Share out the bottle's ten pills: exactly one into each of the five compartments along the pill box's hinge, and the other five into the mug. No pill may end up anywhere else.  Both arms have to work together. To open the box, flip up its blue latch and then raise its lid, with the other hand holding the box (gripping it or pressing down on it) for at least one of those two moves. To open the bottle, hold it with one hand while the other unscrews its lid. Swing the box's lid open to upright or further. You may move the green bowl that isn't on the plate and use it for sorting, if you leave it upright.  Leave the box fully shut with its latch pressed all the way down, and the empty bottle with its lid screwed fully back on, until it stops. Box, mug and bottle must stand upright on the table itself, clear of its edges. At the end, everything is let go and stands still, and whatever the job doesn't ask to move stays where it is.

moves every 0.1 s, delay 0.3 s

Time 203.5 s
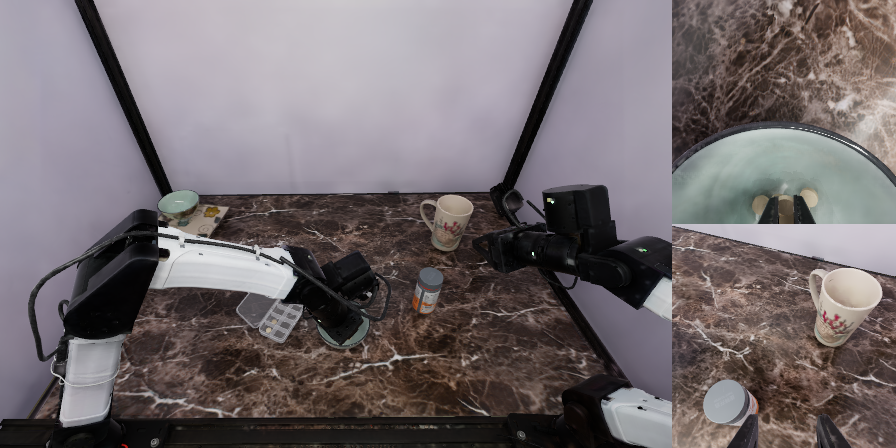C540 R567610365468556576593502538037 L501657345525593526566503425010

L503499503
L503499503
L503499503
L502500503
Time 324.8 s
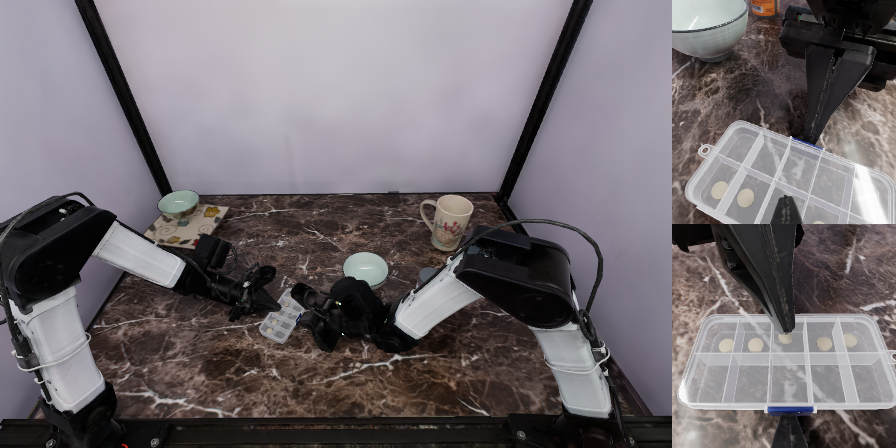C540 R474661352422551535541502591001 L464656358588548498499497400000

R525477489498500495540 L498468502502500499514
R525489489496499492521 L498458504503501498507
R521502491496499492514 L486449508506501497524
R518509493496499492500 L475445509507501496516
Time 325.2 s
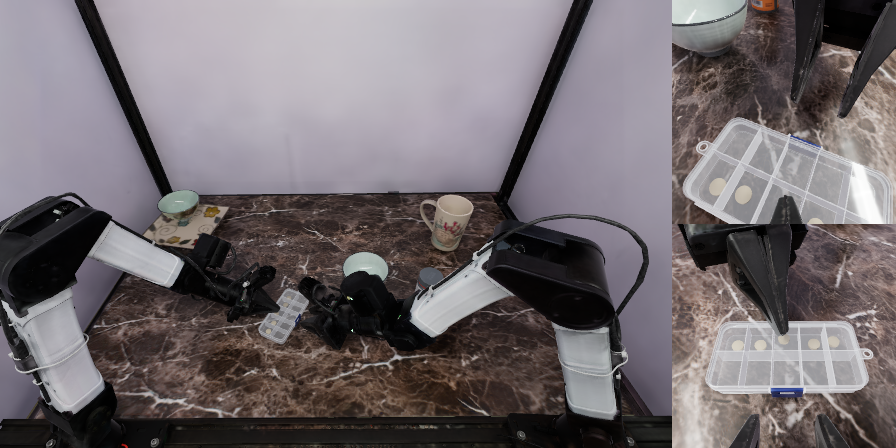C540 R479652350420549535541502591039 L463656357586551497500494400001

R515508495497500494500 L464449507505501496534
R513505496498500496500 L462453501503503496522
R511503496498500497500 L471460496502505495523
R510502496499499497500 L479465493502506494511
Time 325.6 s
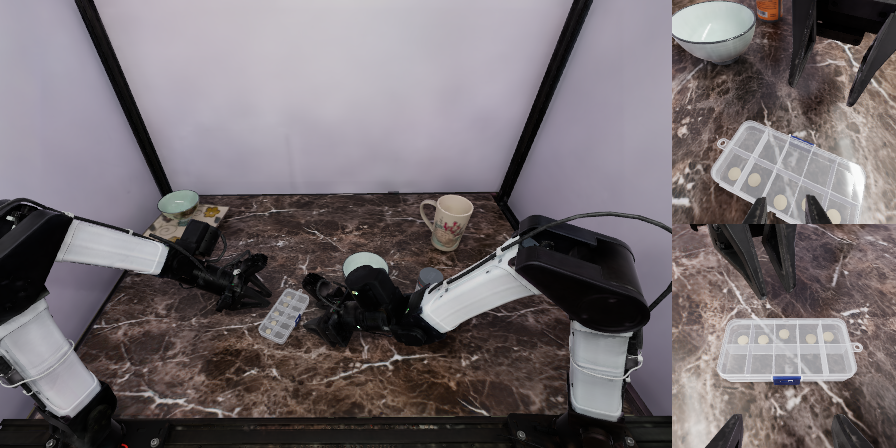C540 R482650348422553534541502591056 L457646359585553499503495400028

R508499497 L491472493502506493506
R504497499 L499475495504505493500
R502498499 L504477499505504492500
L505478502506503492500
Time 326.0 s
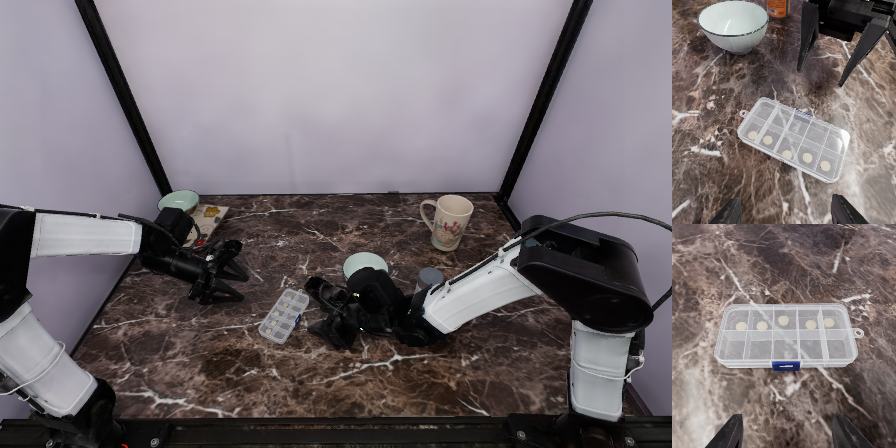C540 R484652348424555534541502591056 L446640360584555499504492400055

R500502499 L506477504507503492500
L506477505507502492500
L506479506507502493500
L504484504505501494500
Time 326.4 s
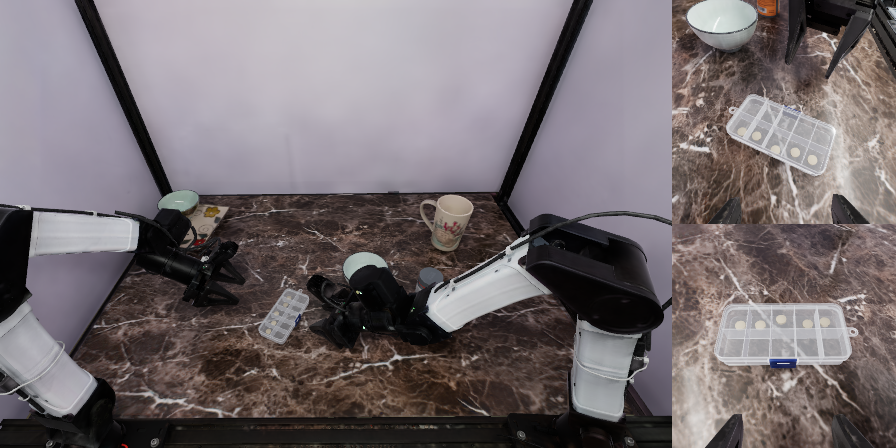C540 R485651348424556534541501591056 L445639358584555496501490400055

L503491503503501497500
L501498501
hold
L500502501
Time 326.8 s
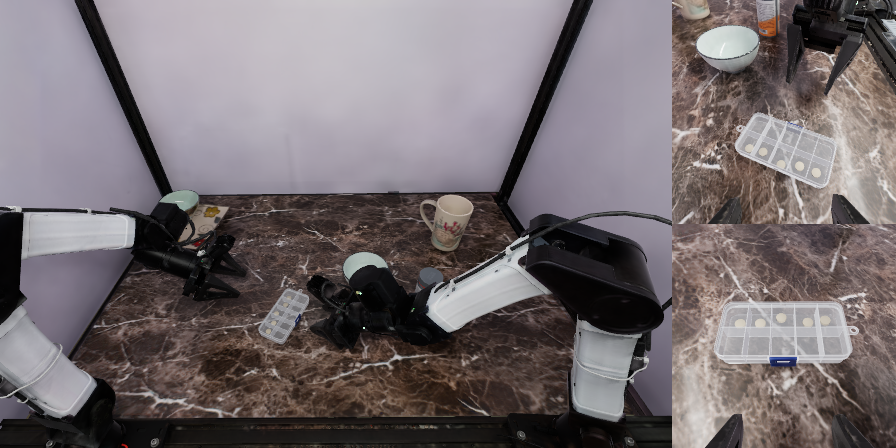C540 R485651348424556534541501591056 L446634358587550497499496400055

L500502501
L500502501
L499502501
L499502502
L499502501
L500502501
L500502501
L499502500
L499502500
L499502500
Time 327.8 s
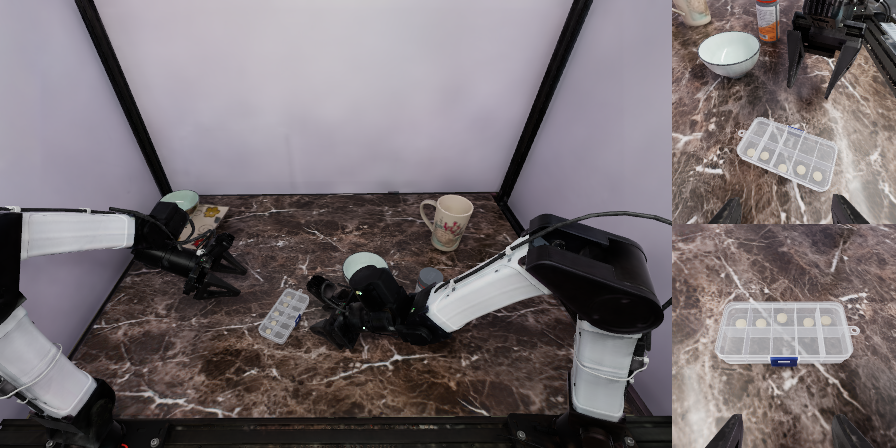C540 R485651348424556533541501591056 L447633359587549497498497400055

L499502500
L499502500
L499502500
hold
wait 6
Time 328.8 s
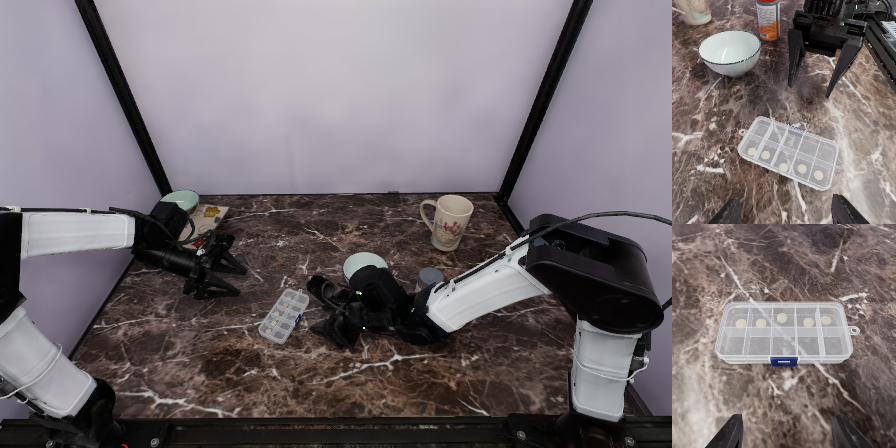C540 R485651348424556533541501591056 L446633359587549497499497400055

hold
hold
hold
hold
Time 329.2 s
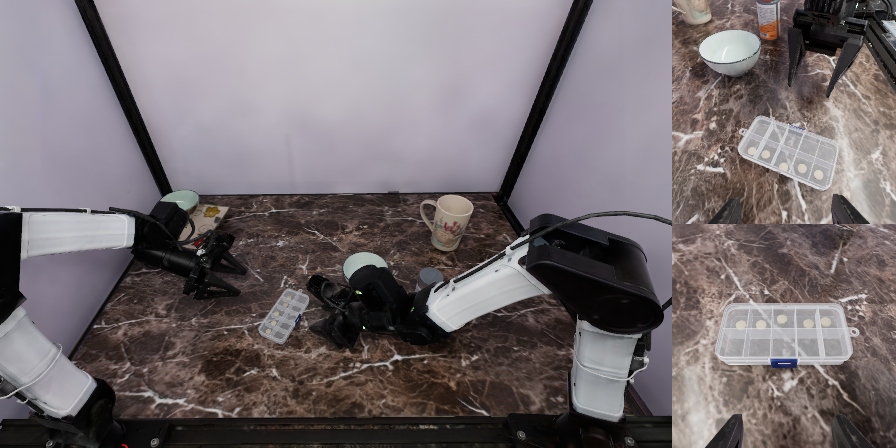C540 R485651348424556534541501591056 L446633359587549497499497400055

done
